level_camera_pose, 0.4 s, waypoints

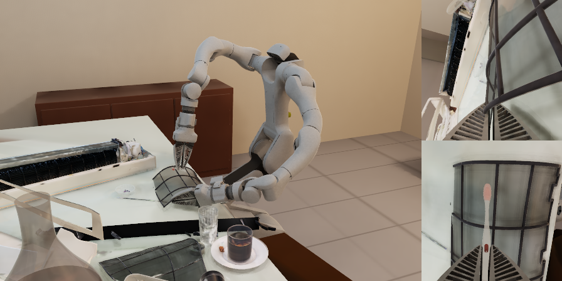R -133 700 1579, -14 96 -25, 91 23 34, 10. L -146 771 1412, -90 30 31, 35 93 13, 5. Camera 803, 0 34 94, 100 0 0
R467675645486596475591523534010 L463693603410530531535593513005

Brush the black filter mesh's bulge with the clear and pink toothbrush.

R468674643486596475591522535000 L463693603410530531535593513000
